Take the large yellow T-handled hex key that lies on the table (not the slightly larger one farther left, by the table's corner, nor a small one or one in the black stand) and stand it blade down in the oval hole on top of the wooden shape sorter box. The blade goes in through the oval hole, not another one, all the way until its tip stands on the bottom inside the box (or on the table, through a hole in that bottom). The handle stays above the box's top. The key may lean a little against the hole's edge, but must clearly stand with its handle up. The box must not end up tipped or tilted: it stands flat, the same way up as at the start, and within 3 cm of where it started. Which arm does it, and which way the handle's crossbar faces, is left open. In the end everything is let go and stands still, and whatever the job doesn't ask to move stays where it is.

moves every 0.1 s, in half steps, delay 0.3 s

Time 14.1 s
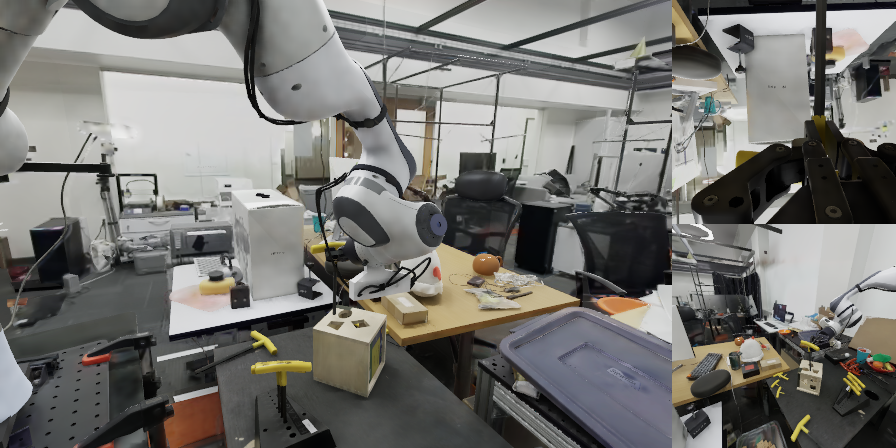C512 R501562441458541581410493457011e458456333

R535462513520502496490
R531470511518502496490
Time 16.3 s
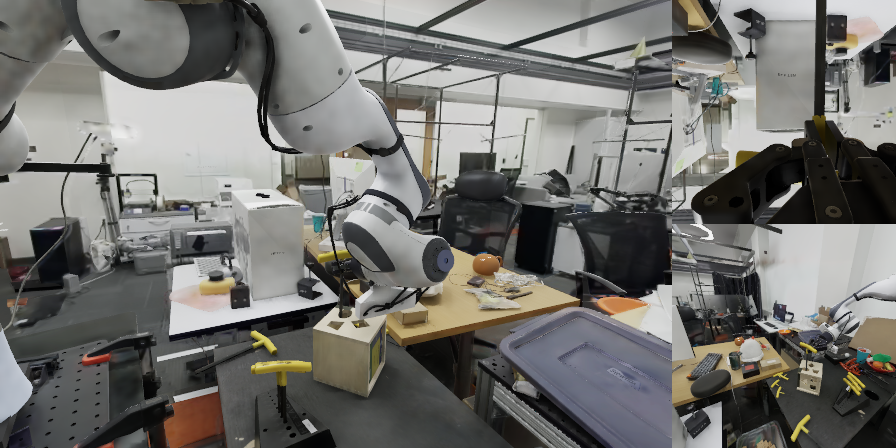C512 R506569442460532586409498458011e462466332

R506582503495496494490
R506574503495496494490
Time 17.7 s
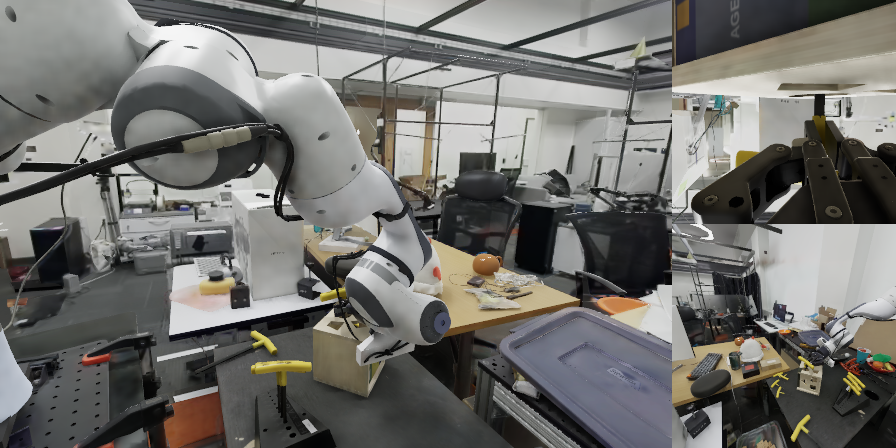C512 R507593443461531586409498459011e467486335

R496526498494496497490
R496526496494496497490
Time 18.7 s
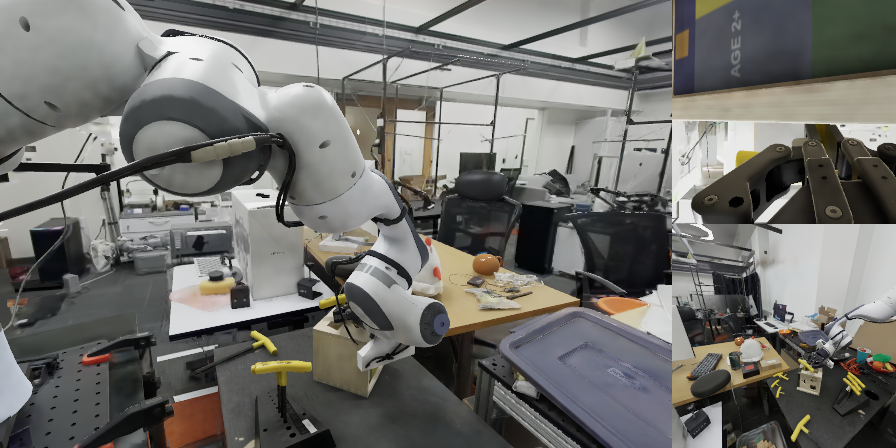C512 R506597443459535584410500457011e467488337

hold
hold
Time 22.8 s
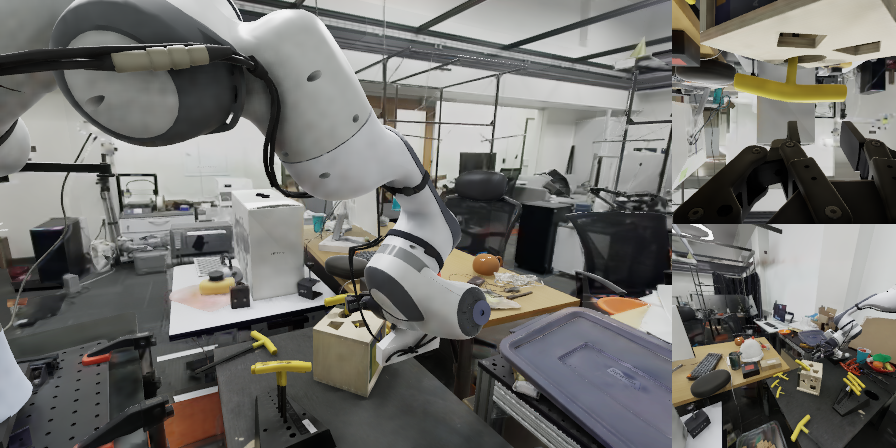C512 R514582426459533585410500457038e465476327

hold
hold
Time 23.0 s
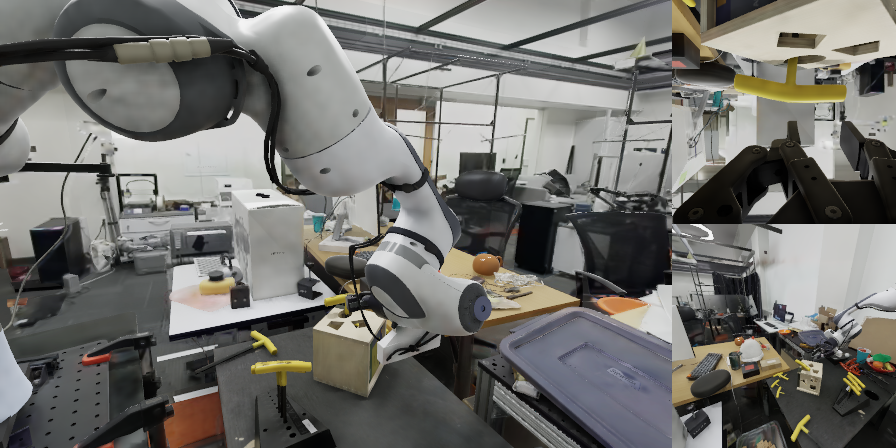C512 R514582426459534585410499457038e465476327

hold
R504500502
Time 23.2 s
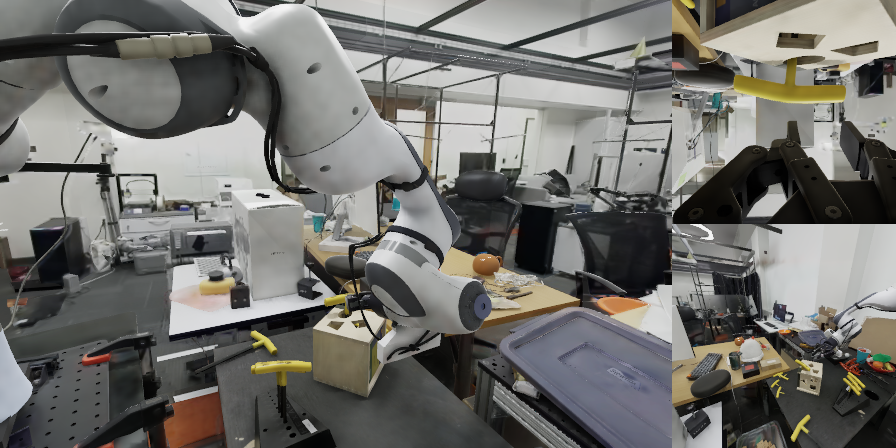C512 R514582426459535584410499457038e465475328

R504500504
R504500504
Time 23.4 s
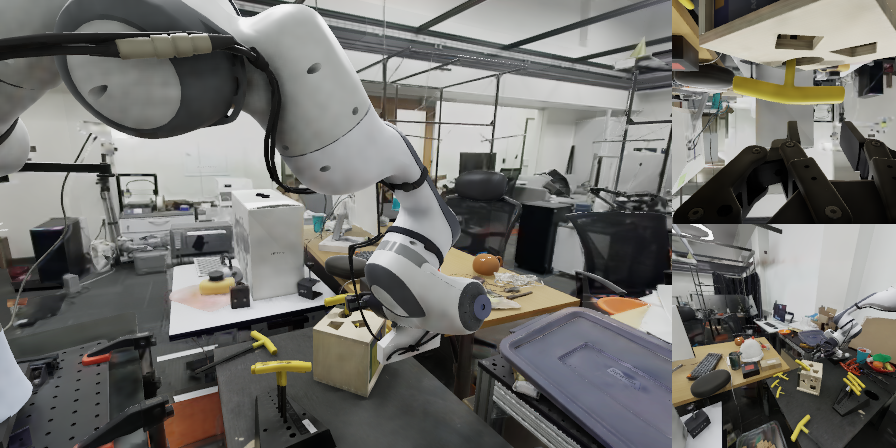C512 R514582426459535584410499457038e465475328

R502500504
R502500504
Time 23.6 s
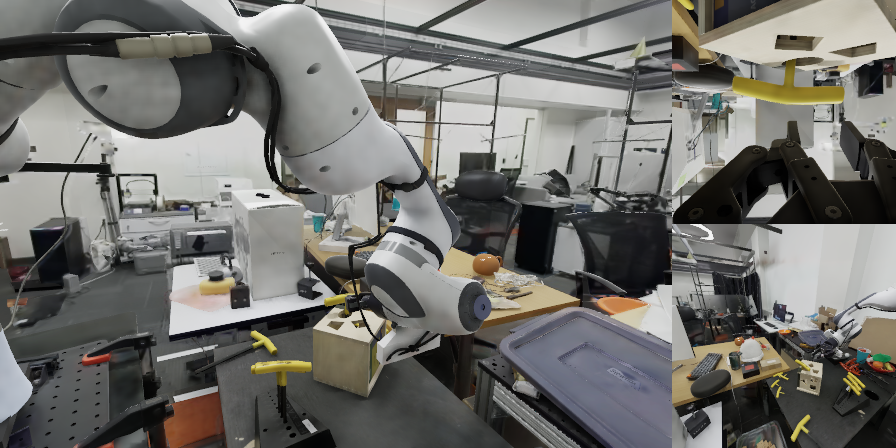C512 R514582426459535584410499457038e465475328

R502500504
R502498504
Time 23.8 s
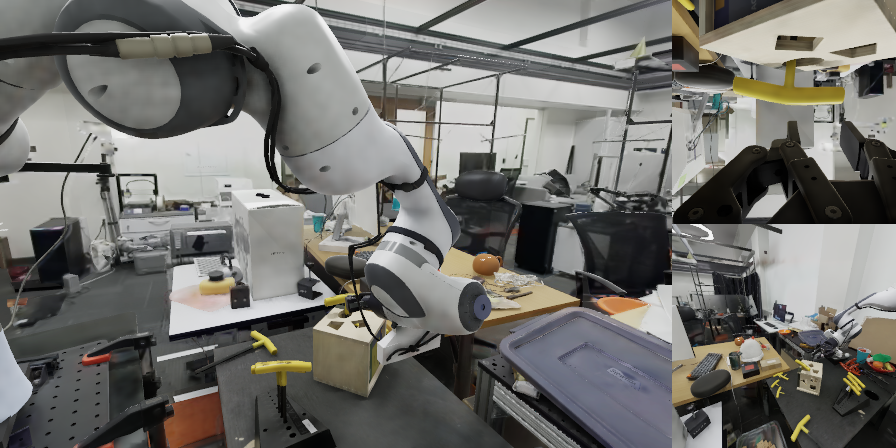C512 R514582426459535584410499457038e465475328

R502498504
R502498504
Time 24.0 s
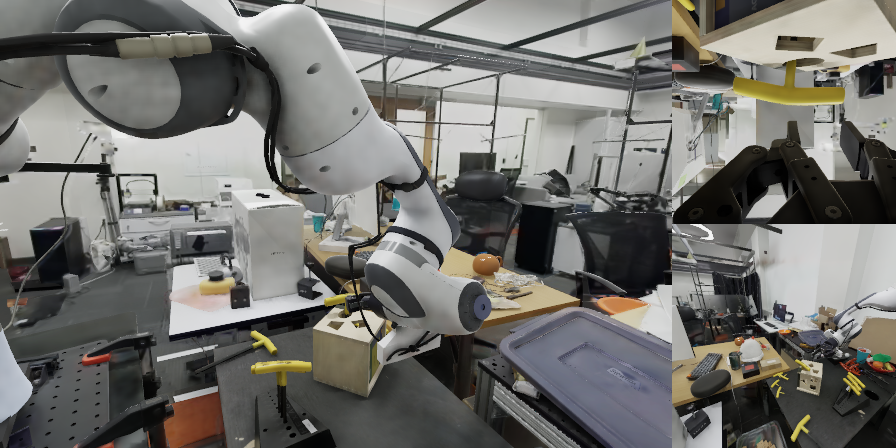C512 R514582426459535584410499457038e465475328

R502498504
hold
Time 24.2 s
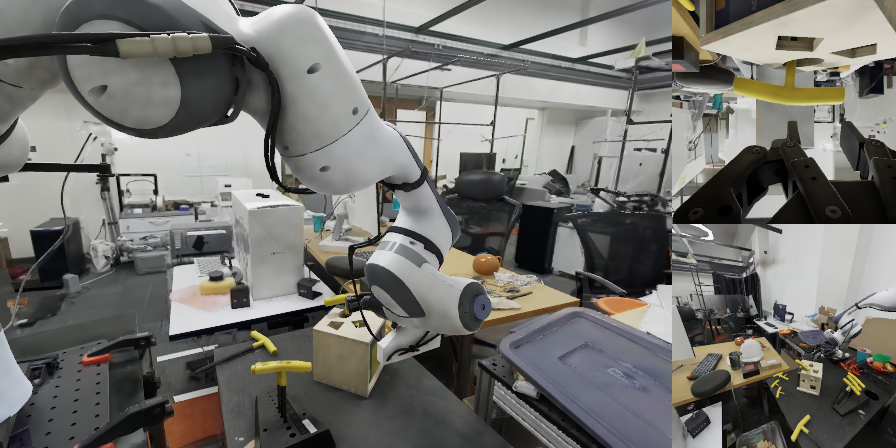C512 R514582426459535584410499457038e465475328

hold
hold
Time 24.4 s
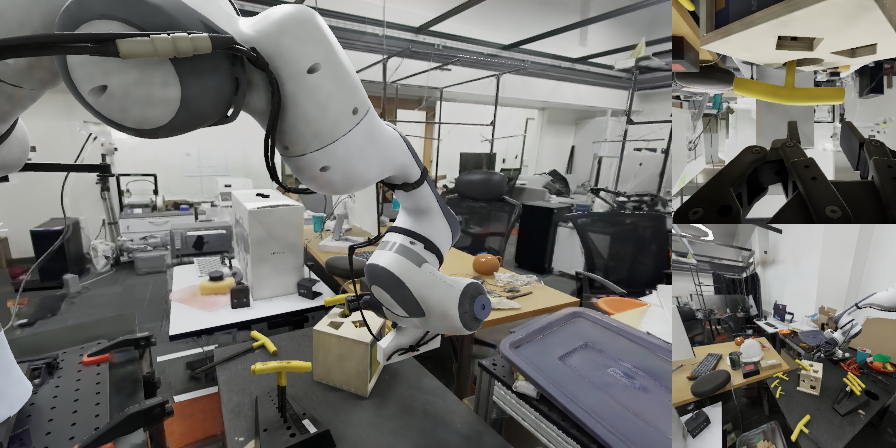C512 R514582426459535584410499457038e465475328

done
